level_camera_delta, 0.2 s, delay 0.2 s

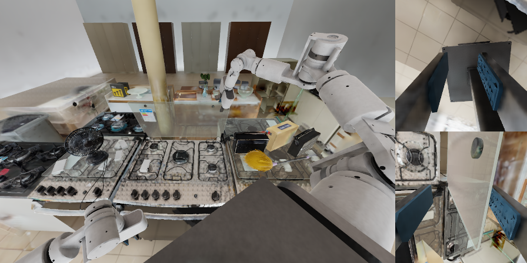R 151 383 802, -6 86 51, -7 -51 86, 59. L -275 683 178, -5 100 6, 89 2 46, 30. Base. Head -33 37. Camera 771, 0 59 81, 100 0 0

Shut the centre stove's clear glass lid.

R496509477499503500469 L500500500500500500499 B500500500 E501500
